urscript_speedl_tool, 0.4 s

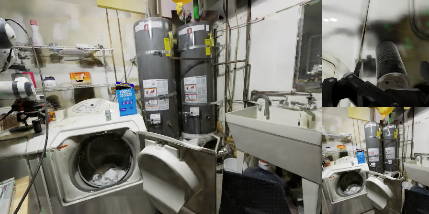R -868 208 858, -12 97 20, -84 0 -54, 83. Camera 256, -1 16 99, 100 7 0

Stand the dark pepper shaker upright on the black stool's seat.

speedl(in_tool([-0.001, 0.000, 0.010, 0.00, 0.00, 0.00]), a=5)
rq_move(0)
